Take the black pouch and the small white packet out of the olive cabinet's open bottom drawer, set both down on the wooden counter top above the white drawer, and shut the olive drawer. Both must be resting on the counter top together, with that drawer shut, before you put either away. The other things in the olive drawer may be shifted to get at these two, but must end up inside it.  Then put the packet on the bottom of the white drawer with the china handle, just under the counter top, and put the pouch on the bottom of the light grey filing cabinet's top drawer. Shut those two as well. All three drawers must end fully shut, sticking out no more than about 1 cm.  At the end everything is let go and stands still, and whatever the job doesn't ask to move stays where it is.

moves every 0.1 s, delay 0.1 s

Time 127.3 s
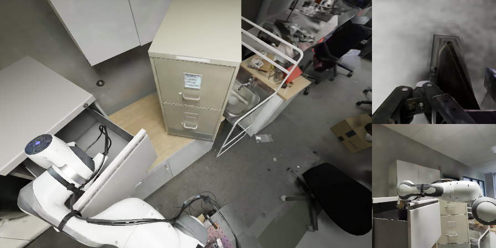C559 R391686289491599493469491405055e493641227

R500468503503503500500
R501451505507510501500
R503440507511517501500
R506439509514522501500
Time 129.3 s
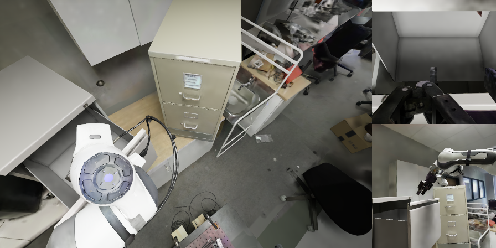C559 R425620293441572537446499416055e538619188

R533502480503498505500
R537502478504498506500
R529501483503498505500
R529508480503498504500
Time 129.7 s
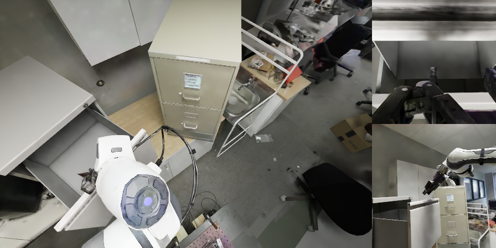C559 R434621288438568538446499416055e547621179

R527516478502498504500
R528522476503498504500
R523530478502499503500
R519536479502499503500
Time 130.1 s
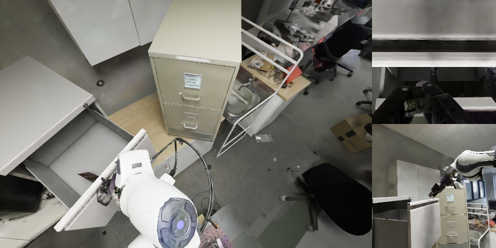C559 R442627282436566540447499415055e555624171

R514540481502500503500
R507528487
R500529492
R495530495501500501500
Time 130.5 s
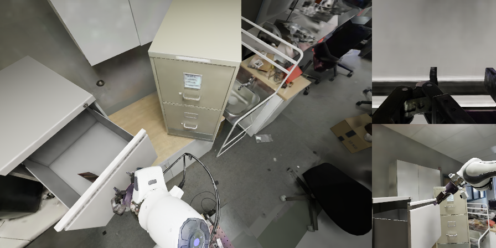C559 R446639278436565541445499416055e561628164

R491530498
R488523501
R485513504501499500500
R479503508
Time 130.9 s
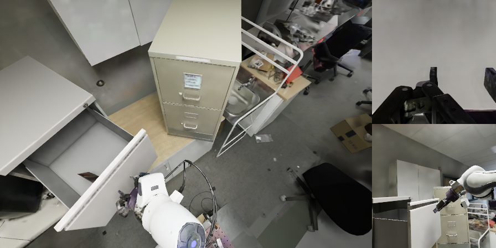C559 R445650278437565542444500417055e562629163

R473498513
R467495517
R463493521
R461490522
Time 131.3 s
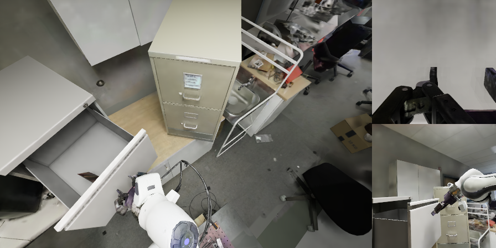C559 R440653281437564543444501417055e559626166

R461487522
R461487522
R461486522
R453486527500499502500
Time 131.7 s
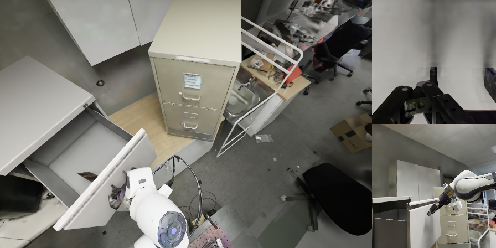C559 R435653284437565543445501417055e554624171

R445486532501500504500
R441486535502500505500
R436486538502500506500
R434486539502499507500
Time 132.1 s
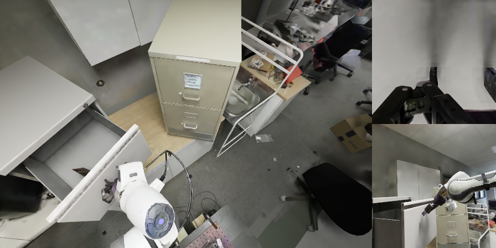C559 R426653290436563544445502417055e548621178

R433486540502499507500
R445486532502499506500
R445485532502499506500
R444485533503499506500
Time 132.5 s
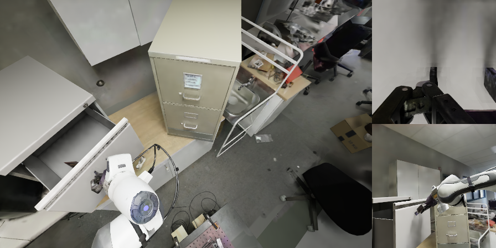C559 R415653297434559545444501417055e539619187

R440485535503499506500
R436485538504499507500
R433485540504499507500
R435485538504499507500
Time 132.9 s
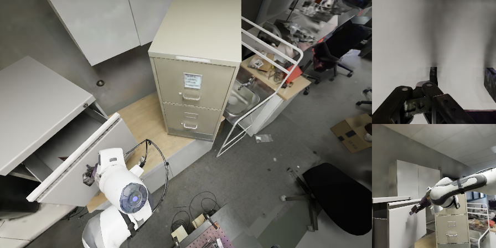C559 R405653304432556547444501417055e531619194

R435485538503498506500
R436485537503498506500
R447485530503498505500
R452484528502499504500
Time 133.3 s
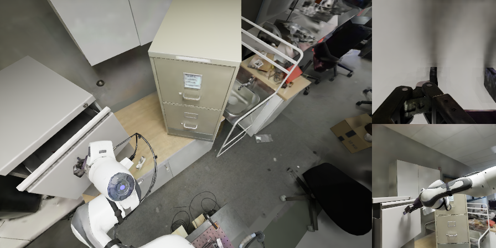C559 R393653312430553547444500417055e521621203

R455485525502499503500
R457485524502499503500
R458486523
R463487519
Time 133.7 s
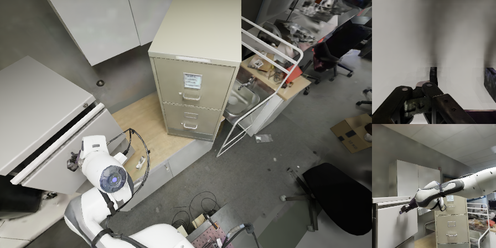C559 R387652316429552548445500417055e516623208

R465488518
R467489516
R469489515
R472490513
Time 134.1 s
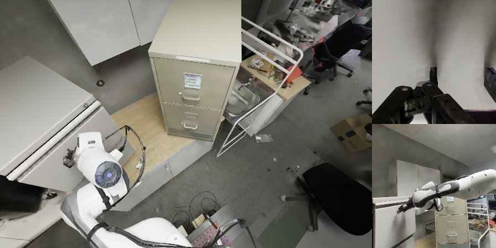C559 R383652319428551548445501417055e513625211

R473490512
R473491512
R473491512
R473491511
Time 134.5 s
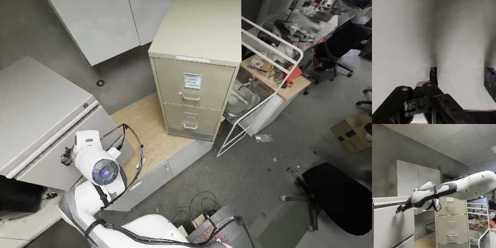C559 R381652320428550548445501417055e511626212

R475491510
R478491508
R480491507
R481492506
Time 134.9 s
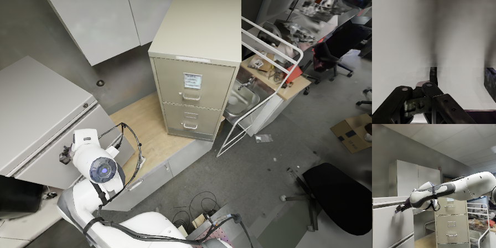C559 R379651322428550548445501417055e509626214

R482492506
R482492506
R482492505
R483492505
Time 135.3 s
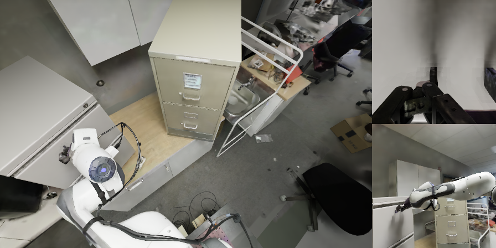C559 R379651322428551548445501417055e509627214

R483492505
R483492505
R483492505
R495492497
R508492489
R521491481
R523491479
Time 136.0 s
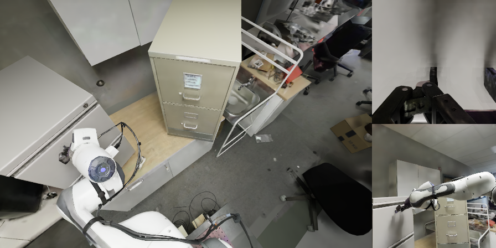C559 R380651321428551548445500417055e511626213

R529500475497501501500
R533510473495502502500
R527510479496501502500
R520521483495503502500
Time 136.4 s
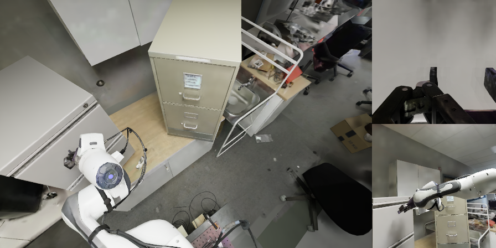C559 R387654316429552547443496418055e515623208

R512529486493504502500
R507537488491505503500
R504528490492504503500
R502528490492505503500
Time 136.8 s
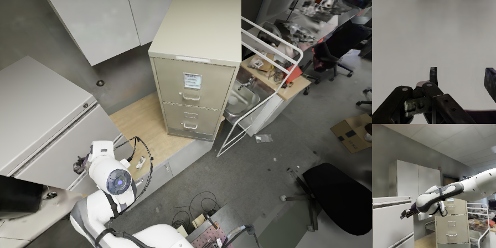C559 R391666313430555546439489421055e518622206

R501529490491506504500
R500534489490507504500
R498526491492506504500
R497527491492507504478
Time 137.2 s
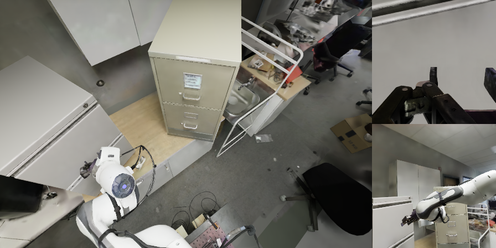C559 R393677310432558545435481426055e517622206

R497530490492507504478
R497535488491508504481
R496527491493507504490
R496528490492507504500
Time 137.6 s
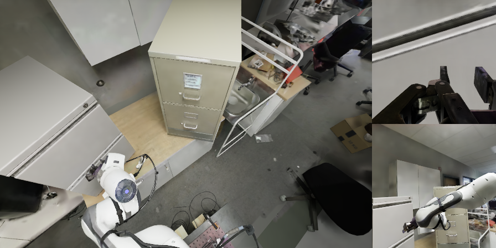C559 R394688307434561544430474433033e516623207

R497529489492508504500
R498534487491509504500
R497526489493508504500
R497528488493508504500
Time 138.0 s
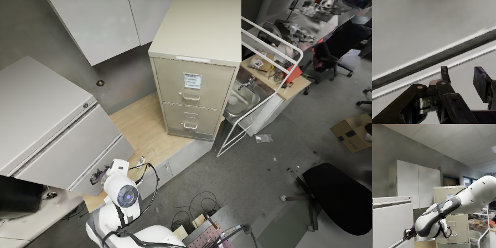C559 R395700304437564544425467442033e513624208

R497530487492509504500
R498534486491511504500
R497526489493509503500
R498527489494509503500
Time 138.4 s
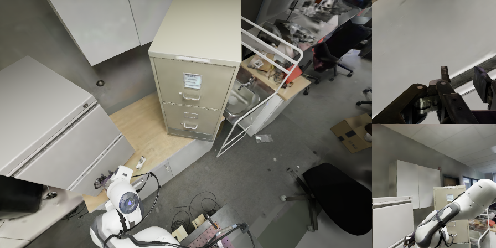C559 R396712299440566544421460453033e511625208

R499529489494510503500
R500535487493511503500
R498527490495509503500
R498528489495510503500
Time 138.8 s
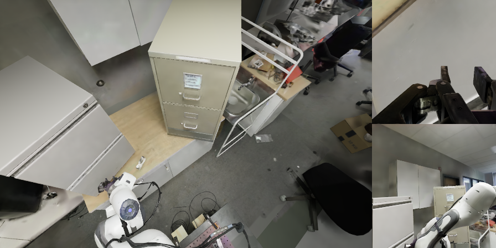C559 R398721296443569545418457462033e507626208

R499530489494511503500
R500535487494513504500
R498526491496510503500
R499529491496511503500
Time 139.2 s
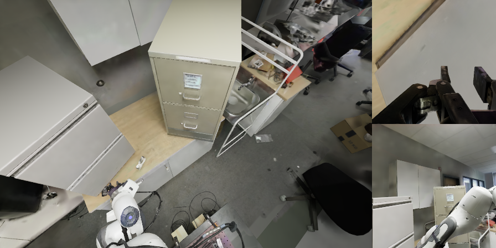C559 R400732291447571547415454474033e502628207

R499531491495513504500
R500535489494515504500
R498527491496511503500
R497529491496512503500
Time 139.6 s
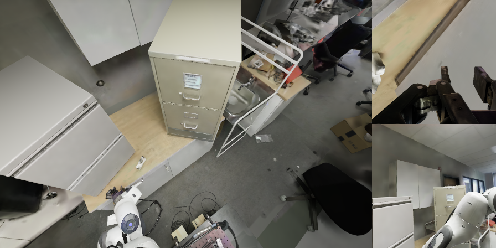C559 R402744287452573549414451489033e495631207

R498531491496513504500
R499536490496516504500
R496527493497512504500
R495530492498512504500
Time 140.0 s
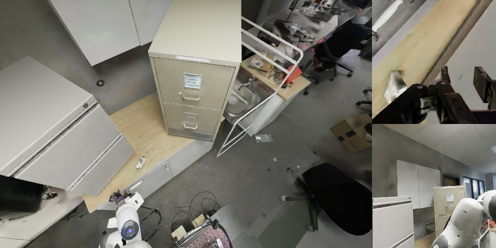C559 R405753284457574551414449501033e490635207

R494532493497514505500
R495536493497516505500
R493541494497517506500
R491544495498518506500
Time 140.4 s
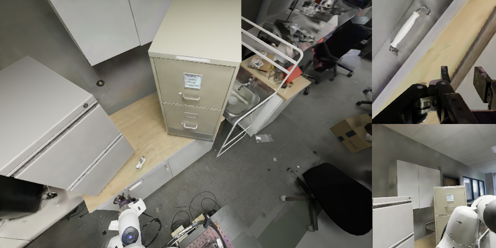C559 R408764281463575554416448515033e482641206

R490542497498517506500e460538485
R489543501499518506500e458543481
R489543504500519507500
R488538506501518507500
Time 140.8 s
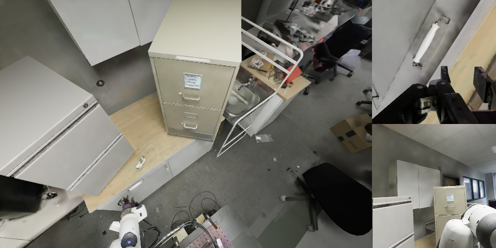C559 R410778279471576558422446532033e473650203

R486539511502518507500e463552477
R486541516502519508500e463559471
R484535516502516507500
R481536518502516508500
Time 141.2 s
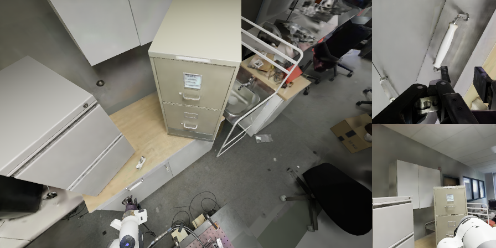C559 R412789281479575563432443545033e464662198

R479534519502516508500
R477531520502515508500e477564481
R474523516502509506500e483551485
R471519515502505506500
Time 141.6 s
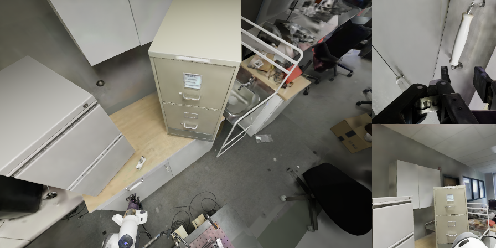C559 R414798286488573567444439556033e458676192

R471516514502504505500
R475515513502504505500
R478513513501504504500e495529516
R480511512501504504500
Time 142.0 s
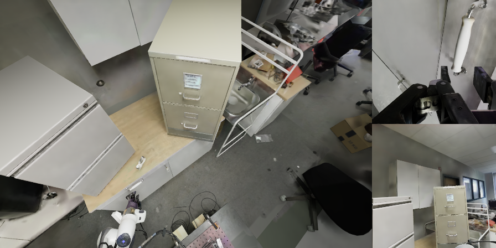C559 R412803289490571569450436558033e455684193

R480509510501503504500
R480507509502503504500
R482507508502503503500
R483507506501503503500
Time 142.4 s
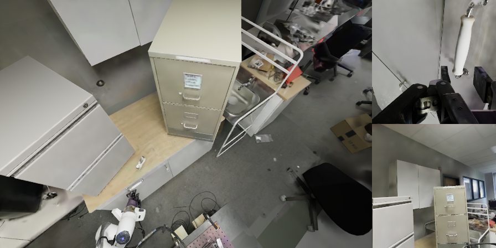C559 R411805292491570570454435560033e455689196

R483506504e498517507
R483503503e499514504
R483500502
R482499501
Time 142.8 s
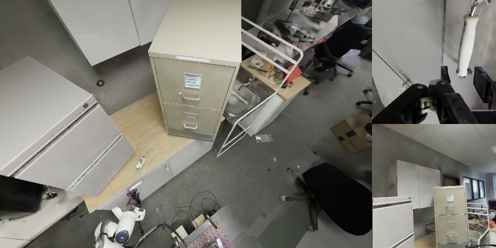C559 R411807293493571571456434562033e454692198

R483499501501497501500
R483499500501497501500
R485499500
R489499500
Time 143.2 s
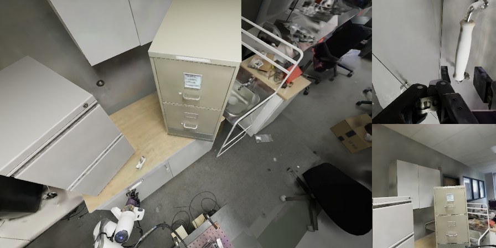C559 R408806293491570571456434560033e454693198

R494499500
hold
hold
hold
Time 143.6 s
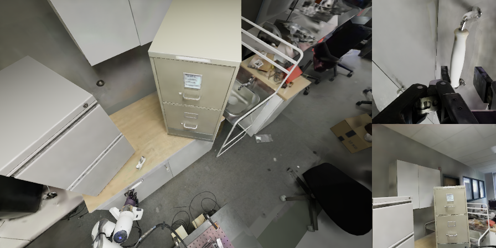C559 R406806293491570571456433560033e454694198

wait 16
R498506508502501502500
R497512516504501504500
R497513515503500503500
R494518517504499503500
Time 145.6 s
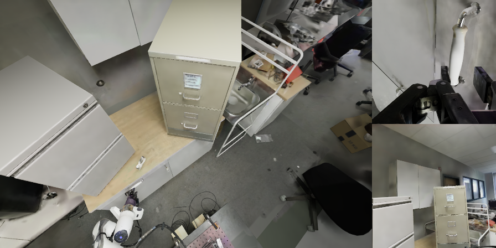C559 R408807296491568572457432559033e454696197

R491520517504499503500
R488517516504498503500
R487517516503498503500e501533501
R487516515503498503500
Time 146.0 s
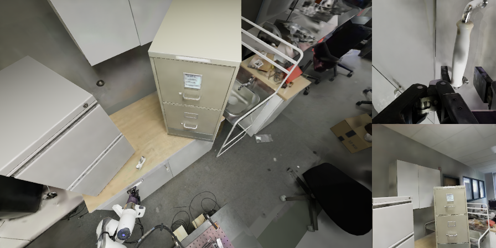C559 R408810299491566574458430558033e454701196

R487515514502498503500
R487514511502497502500
R488514510501498501500
R489514510
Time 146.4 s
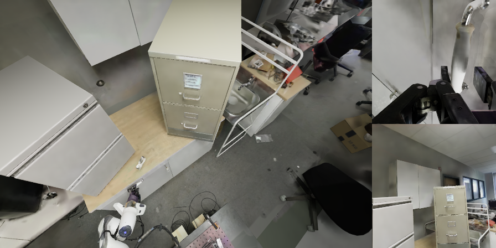C559 R407812302489565575459428556033e454706197

R490514511501499502500
R492513512e503521512
R493512510
R493510508
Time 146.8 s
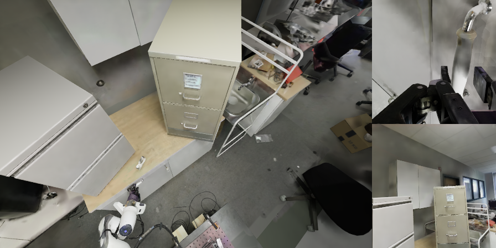C559 R406814304488565575460427556033e454709198

R493508506501498500468
R494506506501498500468
R495506505501498500470
R495506504500499500479
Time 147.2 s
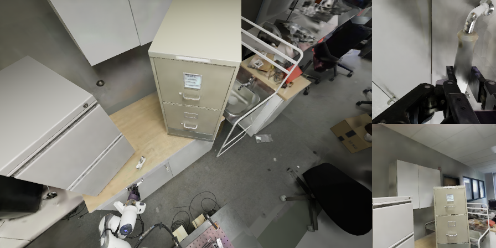C559 R406815305488564576460427555013e454710198

R496506502499499500488e501506506
R496506502499499500489
R496506502499499500489
R496506502
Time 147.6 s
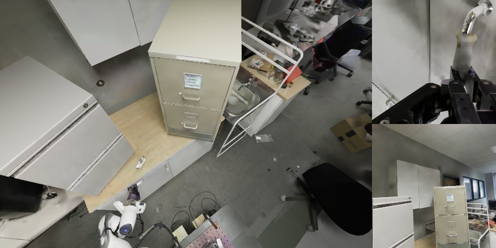C559 R406815305488564576460427555012e455711198

R496506502
R496506502
R496506502
R496506502
R496506502
R496506502
R496506502
R496506502
R496506502
R496506502
R496506502
R504506491496498498490
R512506481494499496490
R521506468491499494490
R530506456489499493490
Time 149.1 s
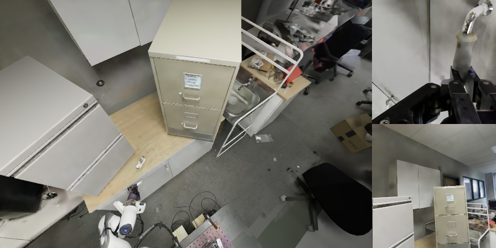C559 R406815304489564576459427555012e454710198

R529506457489499493490
R535506450489499493490
R538506445489499493490
R539506444489499494490
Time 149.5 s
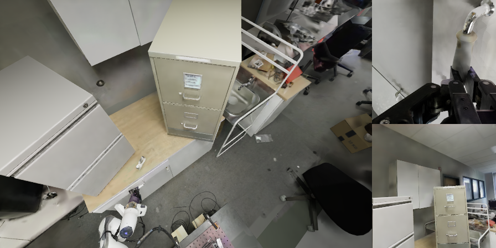C559 R411815297491568573456432558012e454705193

R542506441489500494490
R543506438489500494490
R542507440489500495490
R543507439488500495490
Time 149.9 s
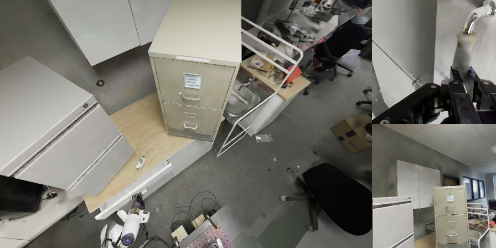C559 R420815285495571570453437561012e454698183

R544507438488500496490
R542507440488500496490
R541507442489500497490
R538507446490500497490
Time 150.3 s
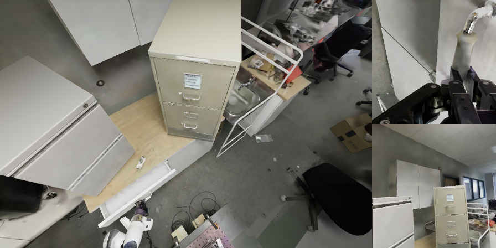C559 R427815276497574567451441564012e455694176

R535507450491500498490
R530507457491500498490
R526507462492500499490
R523507466492500499490
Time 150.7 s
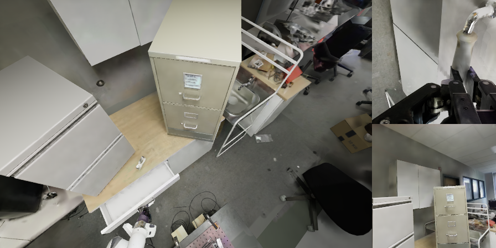C559 R432815268499575566450443565012e457691169

R521507469492500500490
R520507470493500500490
R519507471493500500490
R519506471493500500490
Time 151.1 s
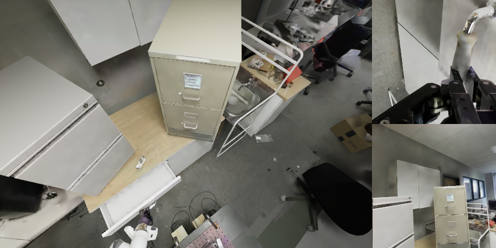C559 R435815264499576565449443565012e458690165

R519506472493500500490
R517506474493500500490
R515506476493500500490
R514506478493501500490
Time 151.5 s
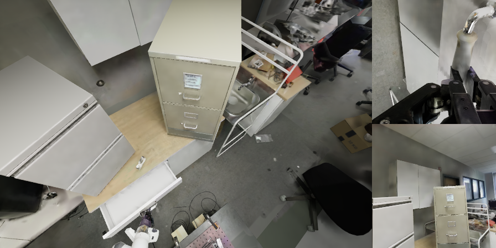C559 R436815263499576565449444565012e459690163

R513506480494501500490
R512506481494501500490e505488493
R512506481494501500490
R512506481494501500490
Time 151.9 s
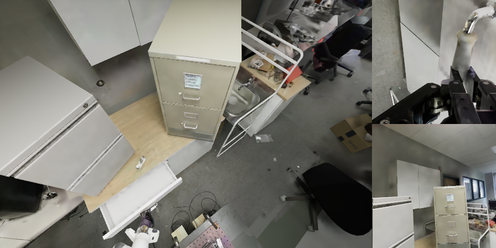C559 R436815262499576565449444565012e459690163

R512506481494501500490
R512506481493501500490
R512506481493501500490
R506503490493501500490e501485504
